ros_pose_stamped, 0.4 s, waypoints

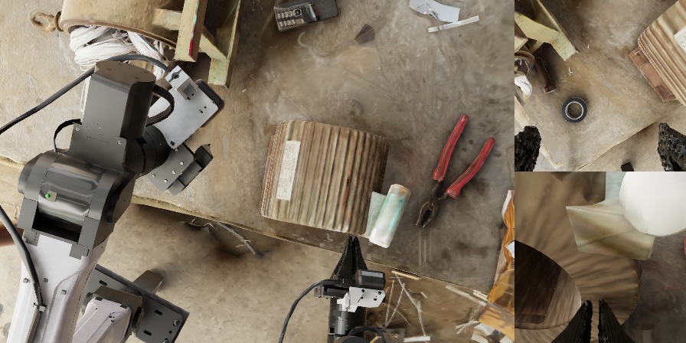R 286 -73 110, 91 35 -24, 35 -94 -2, 8. L 314 233 278, 43 -15 -89, -31 -95 1, 79. Camera 285 122 967, 4 0 -100, 47 -88 2
right_pose: {position: {x: 0.2864, y: -0.0729, z: 0.1096}, orientation: {x: -0.776, y: -0.134, z: -0.605, w: 0.118}}
right_gripper: {position: 0.0076}
left_pose: {position: {x: 0.3141, y: 0.2325, z: 0.2782}, orientation: {x: 0.961, y: -0.154, z: 0.228, w: 0.040}}
left_gripper: {position: 0.0786}

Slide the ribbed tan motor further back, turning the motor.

right_pose: {position: {x: 0.2864, y: -0.0730, z: 0.1098}, orientation: {x: -0.776, y: -0.134, z: -0.605, w: 0.118}}
right_gripper: {position: 0.0082}
left_pose: {position: {x: 0.2990, y: 0.2157, z: 0.2993}, orientation: {x: 0.945, y: -0.185, z: 0.264, w: 0.055}}
left_gripper: {position: 0.0794}
